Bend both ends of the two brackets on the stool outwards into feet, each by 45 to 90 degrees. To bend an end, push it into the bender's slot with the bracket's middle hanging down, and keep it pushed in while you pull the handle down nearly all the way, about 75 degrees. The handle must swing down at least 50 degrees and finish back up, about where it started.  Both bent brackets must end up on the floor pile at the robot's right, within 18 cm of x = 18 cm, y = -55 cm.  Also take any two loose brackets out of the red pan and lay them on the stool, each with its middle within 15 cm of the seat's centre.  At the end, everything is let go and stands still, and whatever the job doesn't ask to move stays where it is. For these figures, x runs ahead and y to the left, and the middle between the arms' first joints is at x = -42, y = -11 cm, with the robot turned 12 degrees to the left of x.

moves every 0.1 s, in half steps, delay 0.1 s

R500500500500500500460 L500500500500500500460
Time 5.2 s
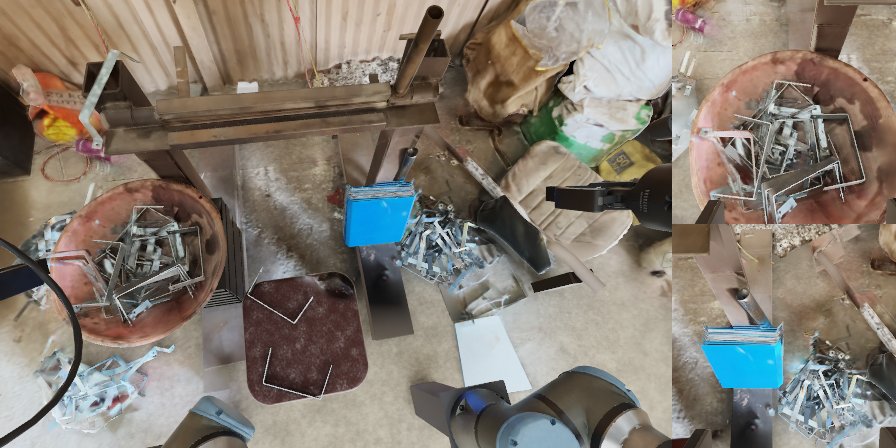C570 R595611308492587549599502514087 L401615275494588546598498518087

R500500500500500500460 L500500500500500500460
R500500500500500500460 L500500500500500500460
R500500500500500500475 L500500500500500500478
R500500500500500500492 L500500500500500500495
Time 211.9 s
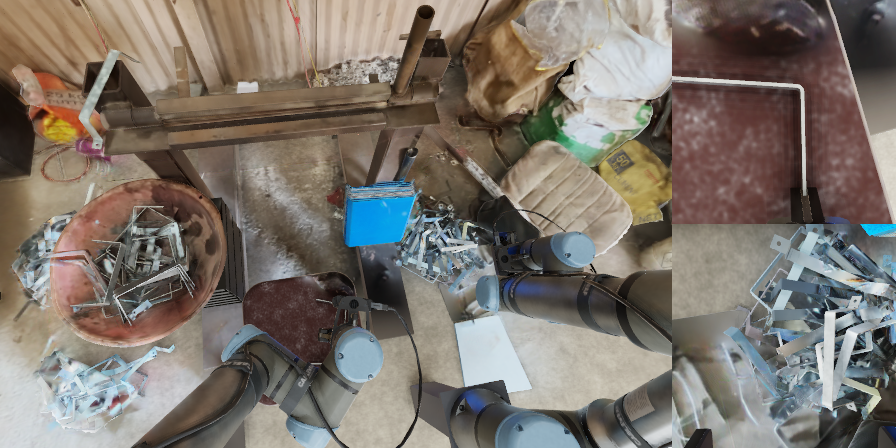C570 R632739313497598517485482597086 L517719259501599515599500490009

hold
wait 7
L500494500
L500488500
L499472499
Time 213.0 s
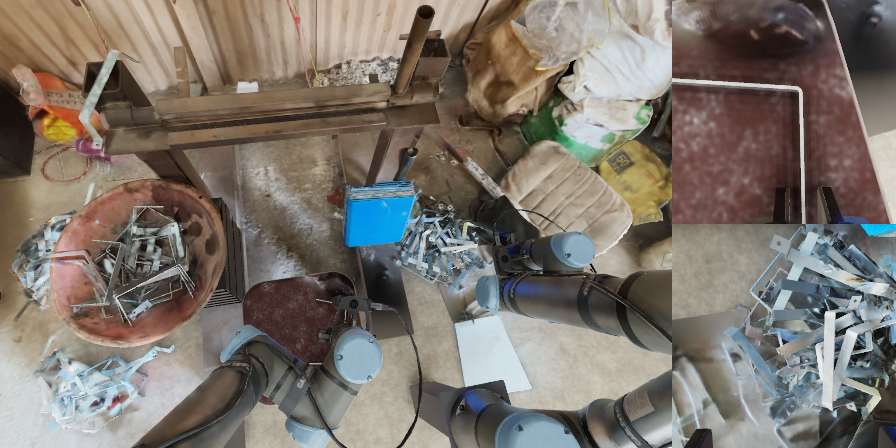C570 R632739313497598517485482597086 L517719260502599516599500490019

L500460500
L496426502
L492404500
L473384497
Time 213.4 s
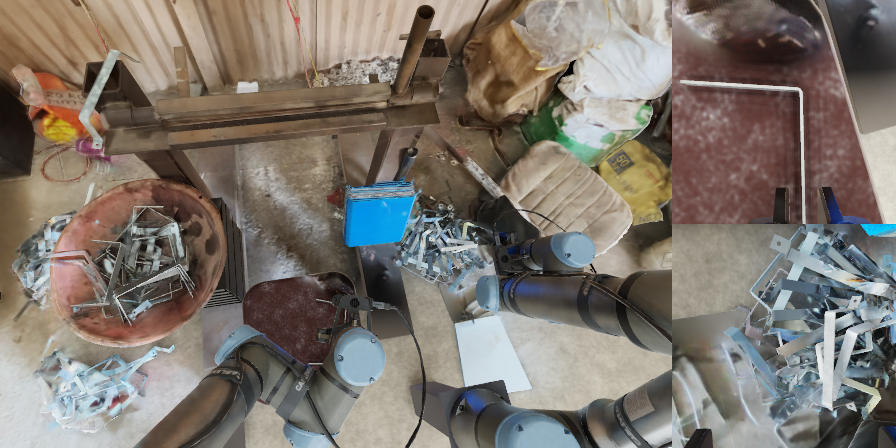C570 R632739313497598517485482597086 L516709259502599516599500490019

L457384494
L444384493
L442384494
L446398492
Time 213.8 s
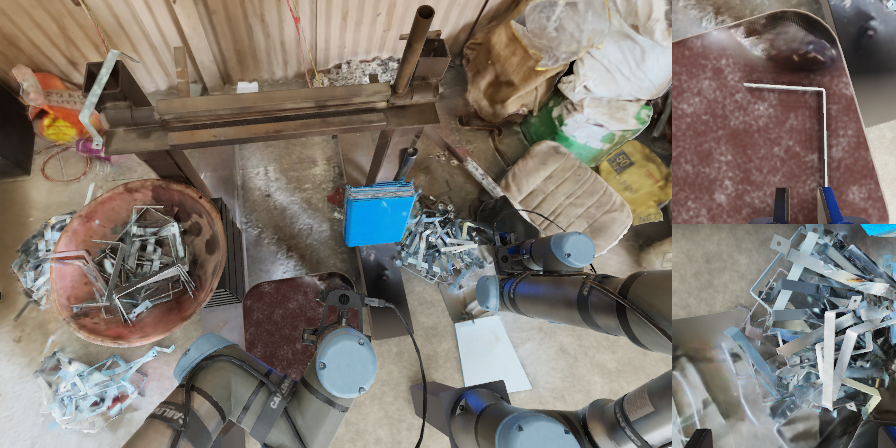C570 R632739313497598517485482597086 L508688258502599516599500490019

L452408494
L473448497
L489478501
hold
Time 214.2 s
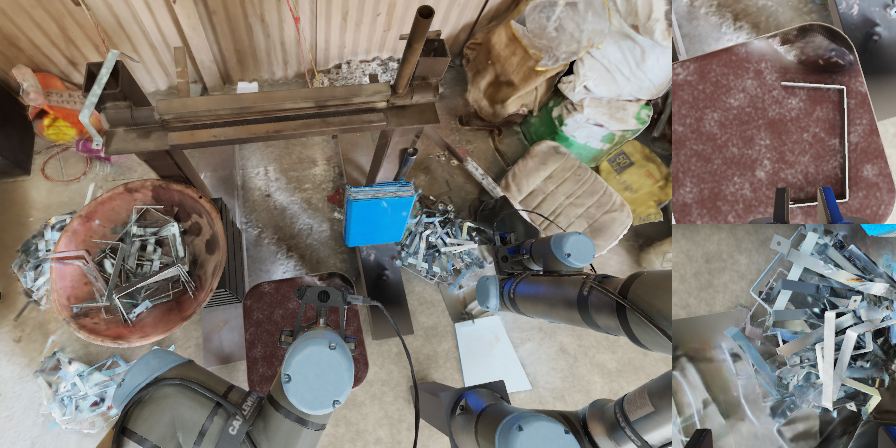C570 R632739313497598517485482597086 L501674257502599516599500490019

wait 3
L496500504499498501500
L483498519497490500500
L461496541497478500500
L438494560496466499500
L417492576493458499500
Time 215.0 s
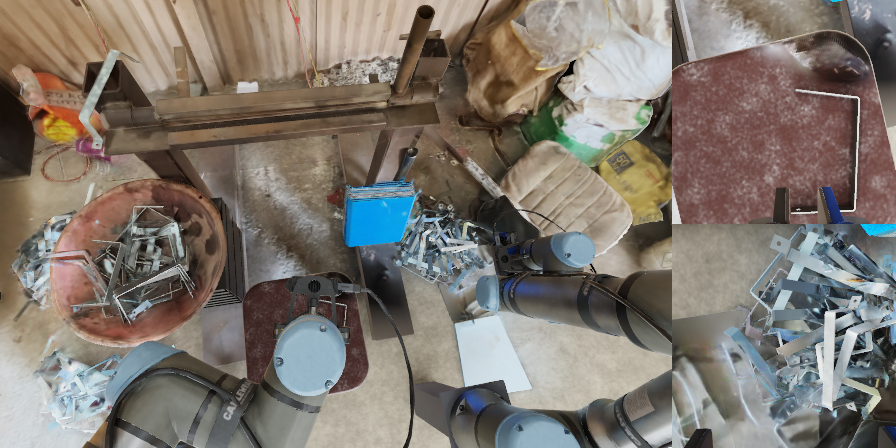C570 R632739313497598517485482597086 L497674262501599515600500498019

L393490587490448496500
L371490591490440496500
L348490590490434496500
L329490584488430495500
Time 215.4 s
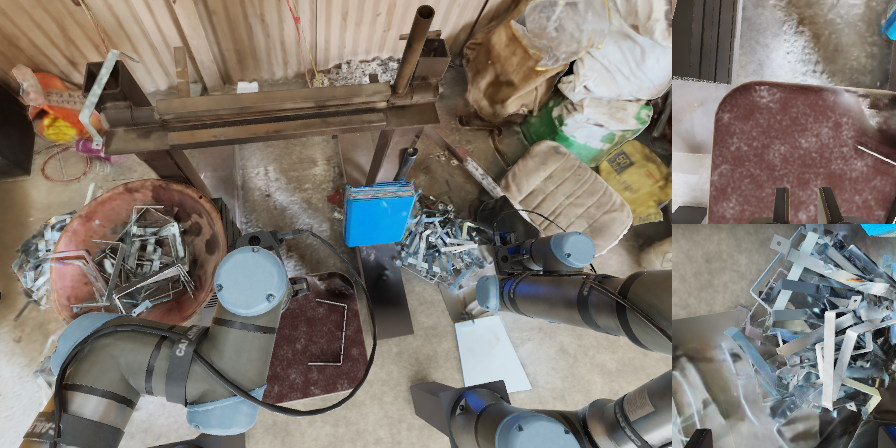C570 R632739313497598517485482597086 L476672277498600509595499532019

L313488572488428495500
L302488557488424492500
L295486538490424494500
L293488519490424491500
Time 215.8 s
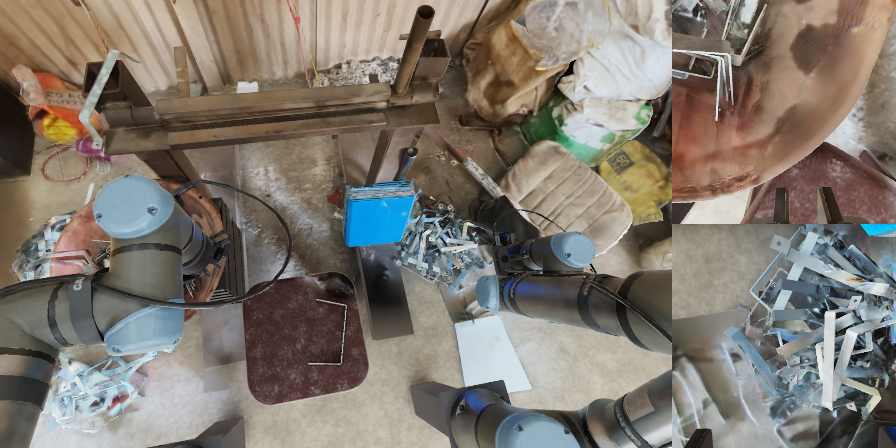C570 R632739313497598517485482597086 L442670290500600501570500571019

L296488501491428492500
L307488486491430492500
L321488472491436492500
L339490464494442492500
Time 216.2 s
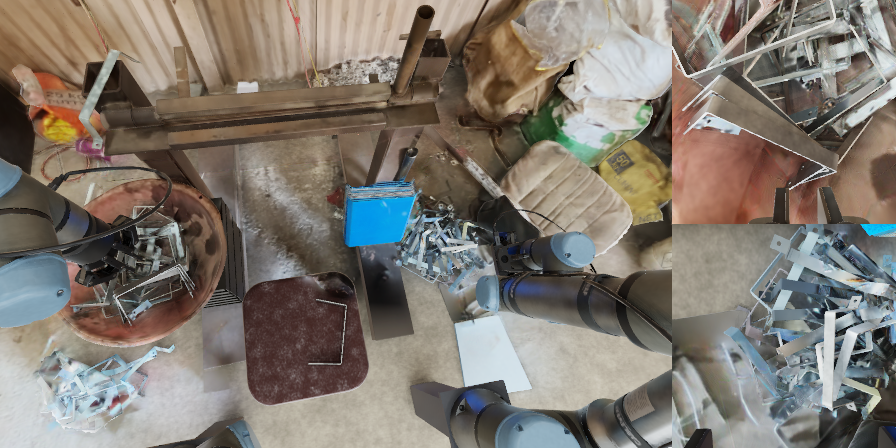C570 R632739313497598517485482597086 L405668290506600496531502595019

L362492460495450493500
L389492460497458495500
L420494466497468495500
L451496477498480496500
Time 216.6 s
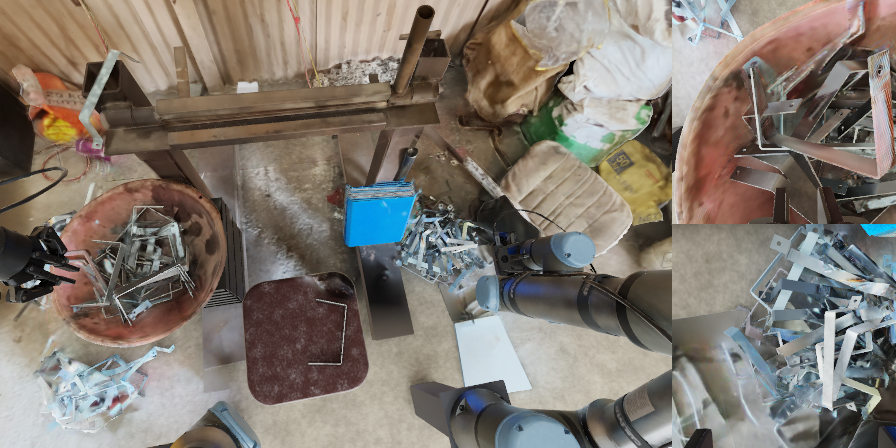C570 R632739313497598517485482597086 L381667283512599496501504600019

L478498491499492499500
L493498499
hold
hold
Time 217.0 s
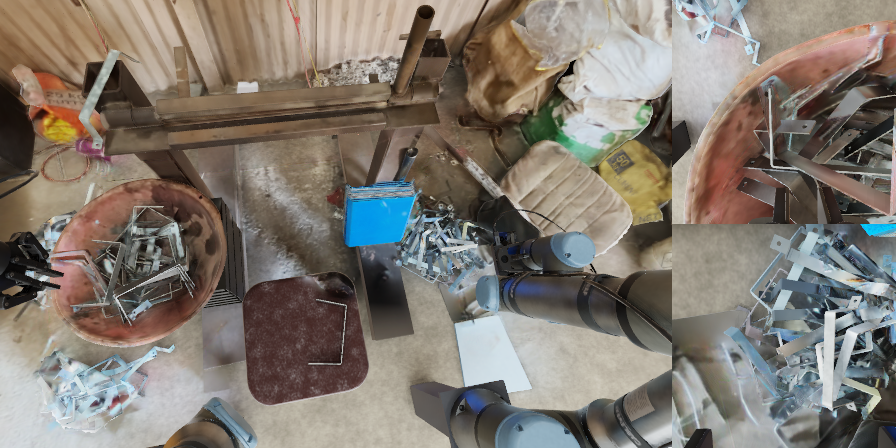C570 R632739313497598517485482597086 L376667281513599496495505600019

hold
L497518497
L494566489
L493622475500500497500
L498652460
L505642459501498496500
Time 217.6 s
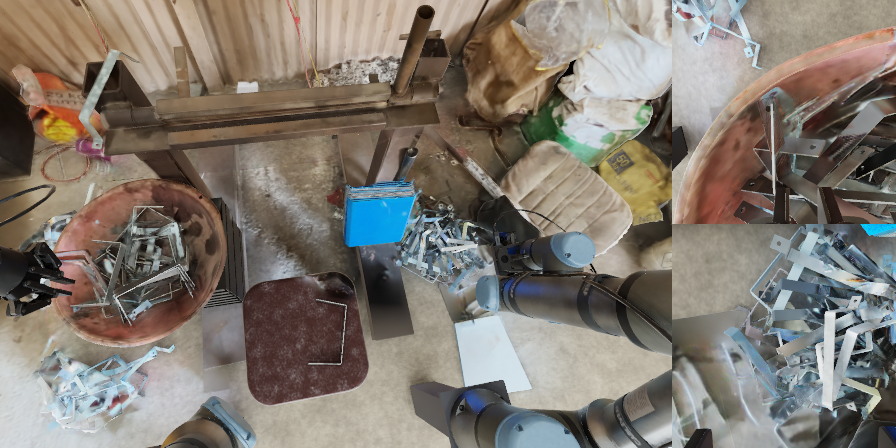C570 R632739313497598517485482597086 L376681278514599496495505600019

L508600467
L505546483
L502512494
hold
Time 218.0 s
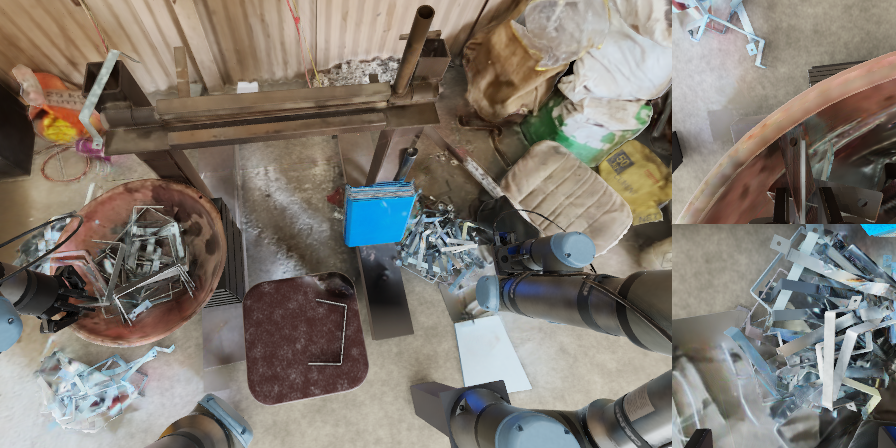C570 R632739313497598517485482597086 L377697273515599496494505600019

hold
hold
L500500500500500500481
L500500500500500500481
L500500500500500500483
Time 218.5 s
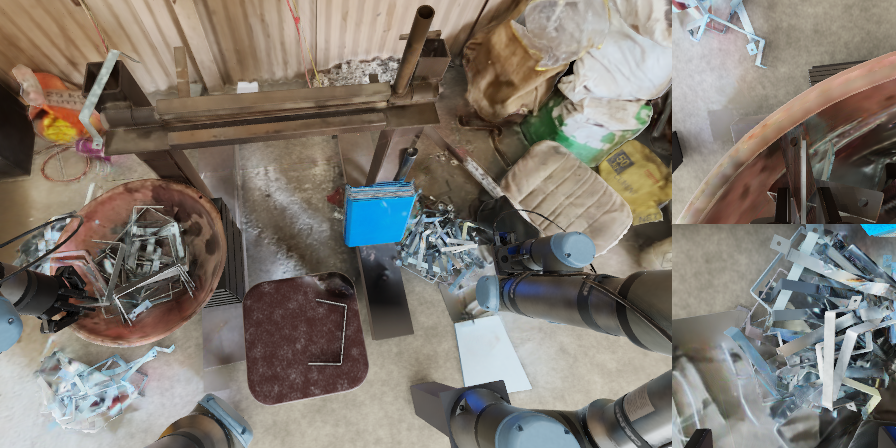C570 R632739313497598517485482597086 L377697273515599496494505600010

hold
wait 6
L500494500
L499490501
L497478500
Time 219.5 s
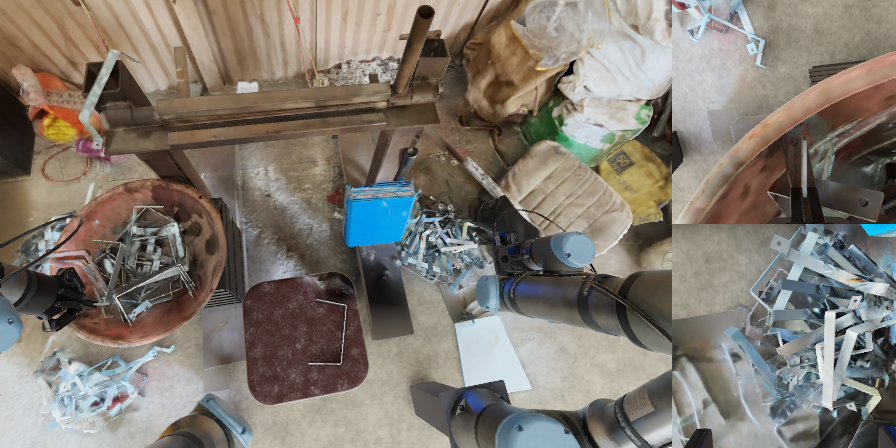C570 R632739313497598517485482597086 L377696273515599496494505600002

L496470502
L497450500
L497438500
L503414497501502501498
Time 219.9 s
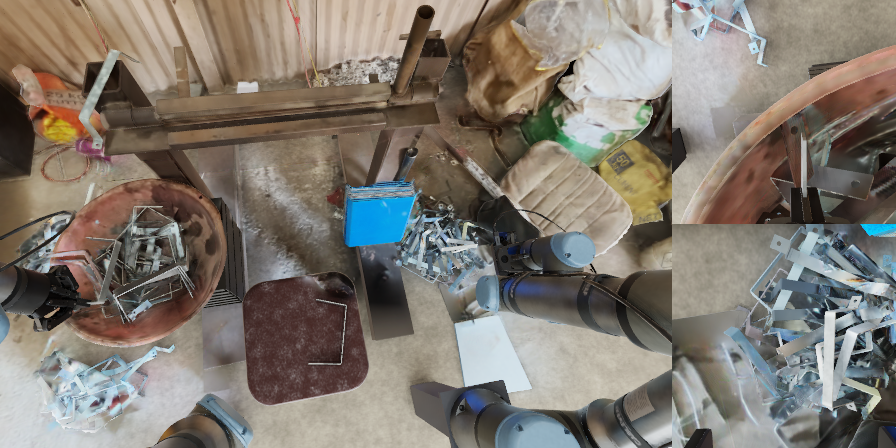C570 R632739313497598517485482597086 L376690273516599496494505600002

L508400497502502504498
L529394488
L546402482502502504498
L564412474
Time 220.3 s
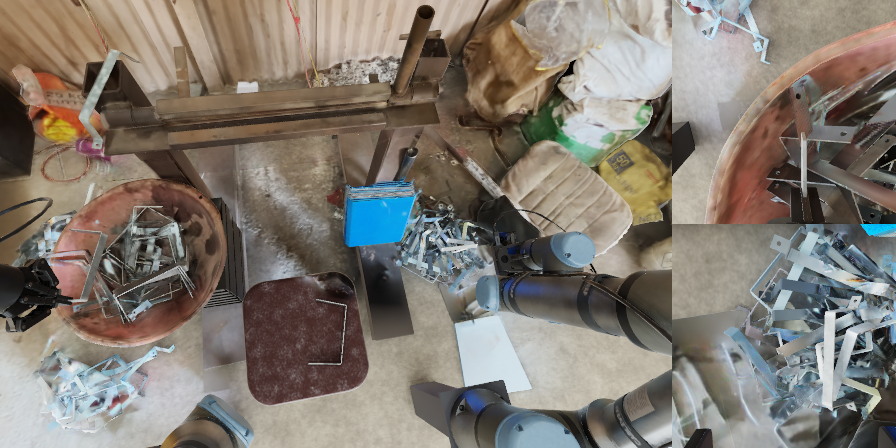C570 R632739313497598517485482597086 L379673272514599497495504600002

L568416472502502504498
L575422470
L575424470502502504498
L579428468
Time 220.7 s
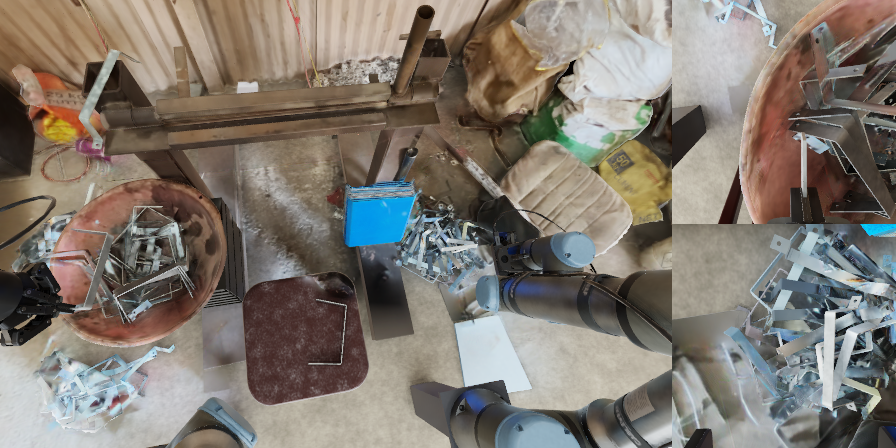C570 R632739313497598517485482597086 L392658266512599497496503600002

L579430468502502504498
L582430468
L580430467500502506498
L576434469
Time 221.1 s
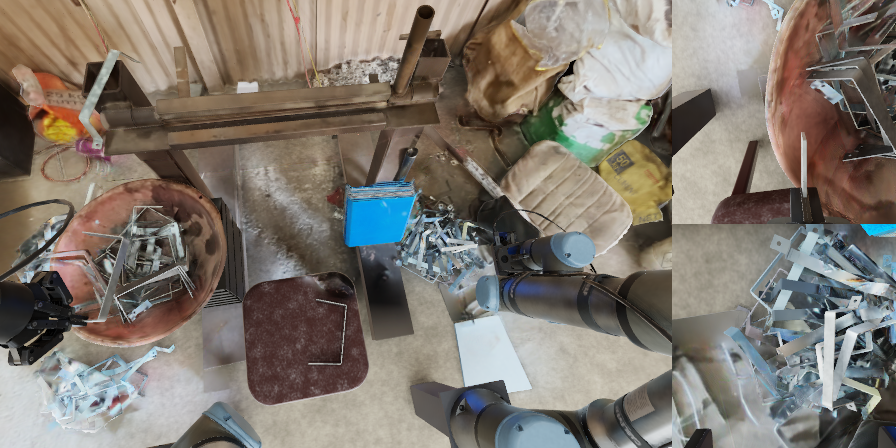C570 R632739313497598517485482597086 L407645261510599498497503600002

L572438470
L558450477501502501498
L547458480
L525478490
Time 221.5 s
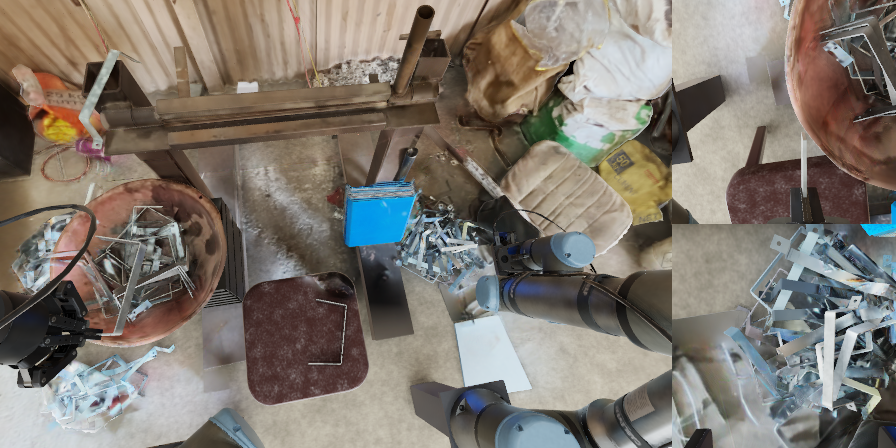C570 R632739313497598517485482597086 L419635255508600498498502600002

L511490497
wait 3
L503506503
L508522512
L518548524499500501498
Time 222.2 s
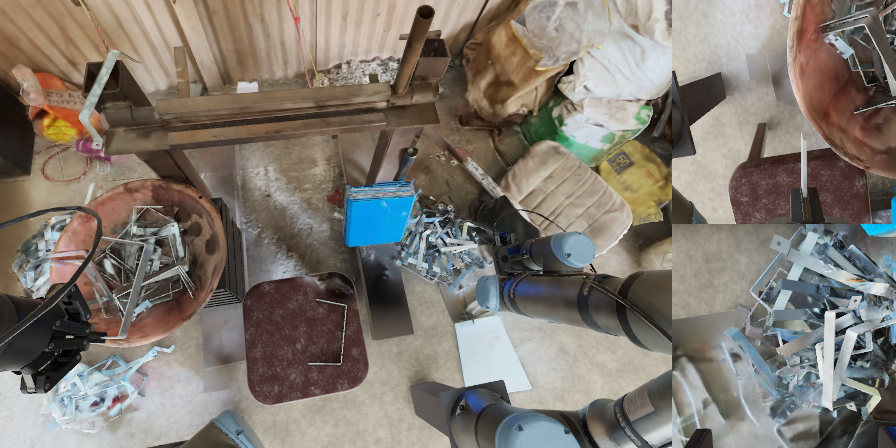C570 R632739313497598517485482597086 L422634255508600498498502600002

L533576535497502503498
L550598540
L567618539499502504498
L586634533
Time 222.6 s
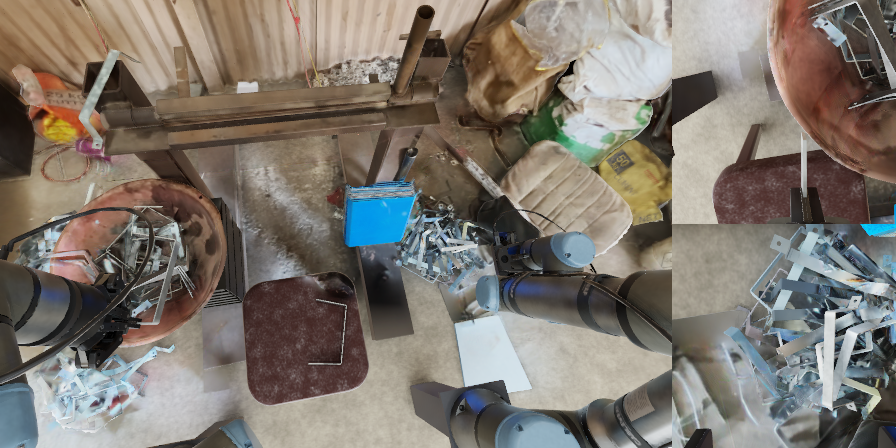C570 R632739313497598517485482597086 L428648261506600497499503600002

L603646519500502506498
L615654500
L625656477500502506498
L626652454
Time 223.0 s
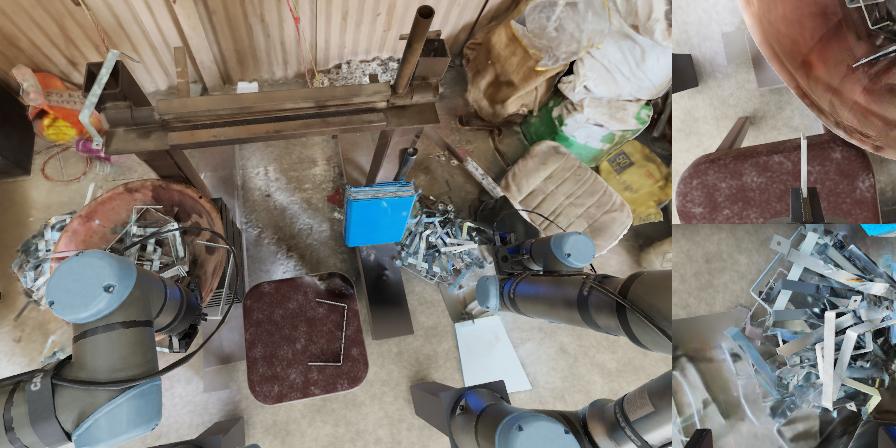C570 R632739313497598517485482597086 L448675264504600498500502600002

L622644432502502504498
L610632413
L595618400502502504498
L576602396
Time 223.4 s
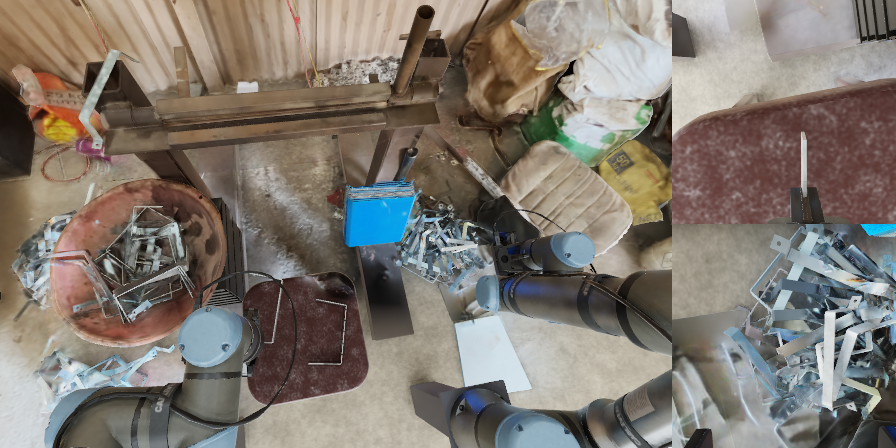C570 R632739313497598517485482597086 L469700251501600499501501600002

L559584400503502503498
L542566414
L527546430
L514528457
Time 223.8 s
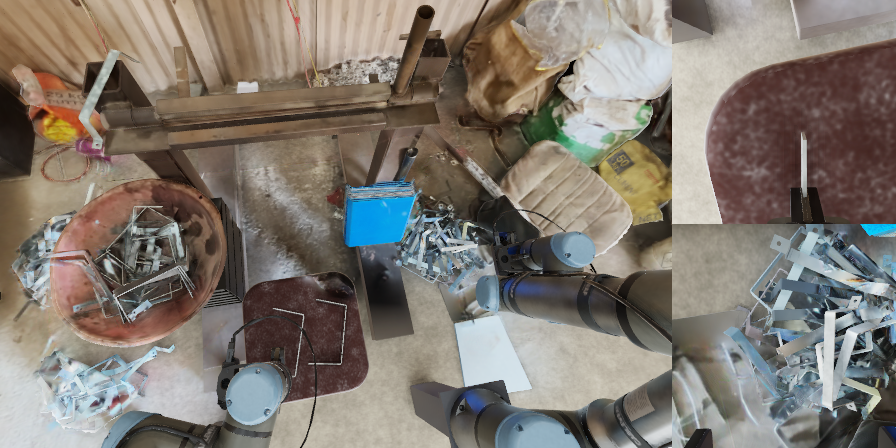C570 R632739313497598517485482597086 L480715234500600500502500600002

L504512480
L501504496
hold
hold
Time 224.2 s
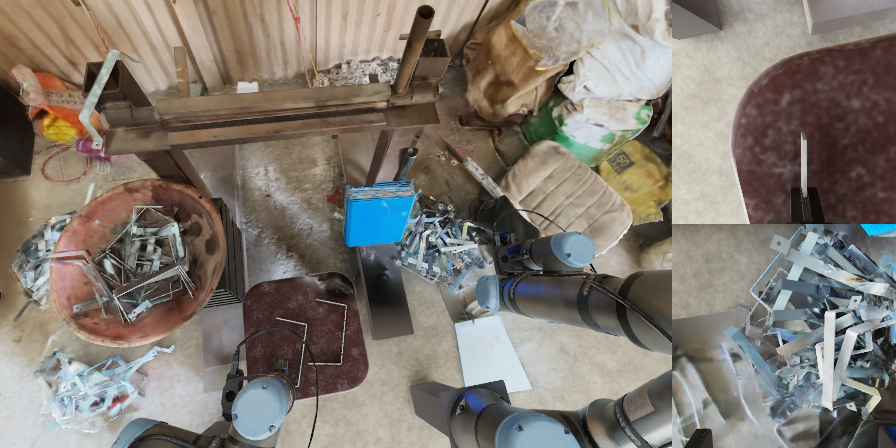C570 R632739313497598517485482597086 L481718230500600500502500600002

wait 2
L499502501
L499504501
L499506499
L499506499
L499506499
L500506500
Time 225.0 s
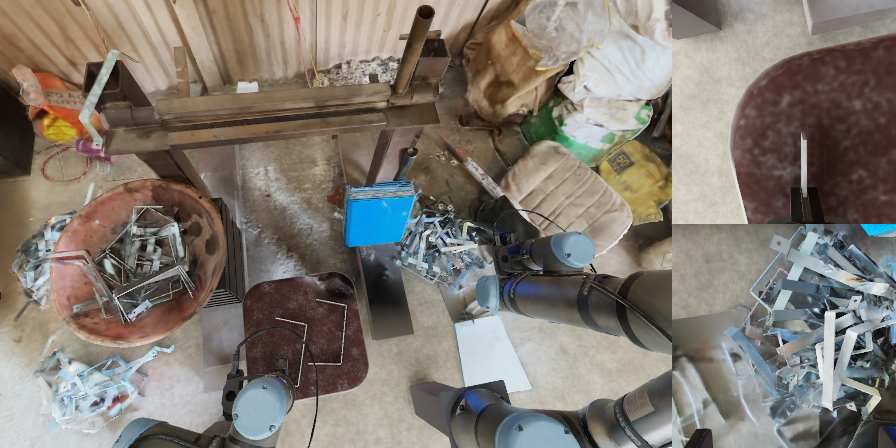C570 R632739313497598517485482597086 L481719230500600500502500600002

L500506500
L500506500
L499506499
L500506497
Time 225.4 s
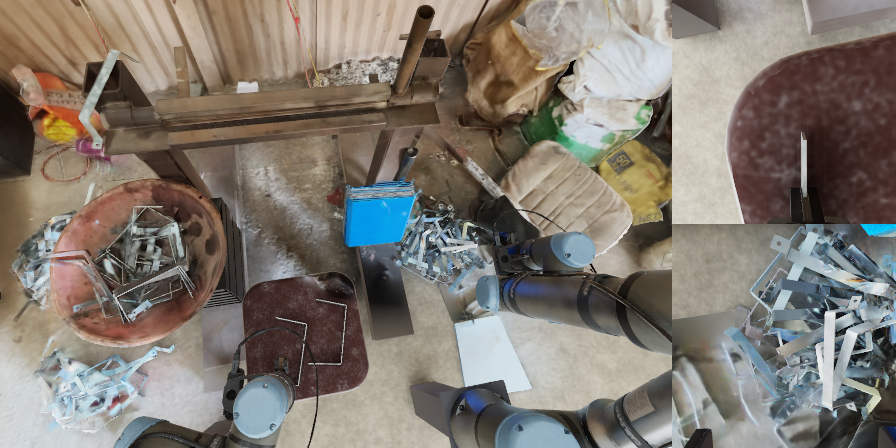C570 R632739313497598517485482597086 L481720230500600500502500600002

L500500500
L500500500
L499494499
hold
